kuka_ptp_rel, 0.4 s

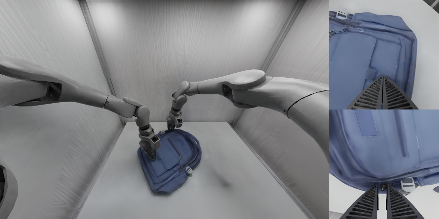R joints 45 -13 -119 -57 -35 51 29, 609 -26 103, 18 13 -98, -33 94 6, 18. L joints -57 42 134 -116 -22 12 -51, 371 98 87, -16 -14 -98, -70 72 1, 0. Base. Camera 44 26 675, 84 0 -55, -1 -100 0

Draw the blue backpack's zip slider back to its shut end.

R: PTP_REL {A1 -0.11, A2 -2.13, A3 -0.04, A4 1.22, A5 4.54, A6 0.00, A7 3.16}
R: GRIP(17.8)
